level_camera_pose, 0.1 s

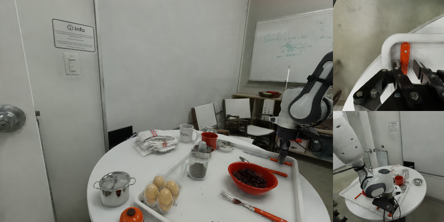R 559 400 691, -1 100 -2, -59 -2 -81, 28. Camera 424, 1 24 97, 100 -3 0
R640600423499600498441498419028

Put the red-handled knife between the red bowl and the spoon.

R640601423500600500441500419000
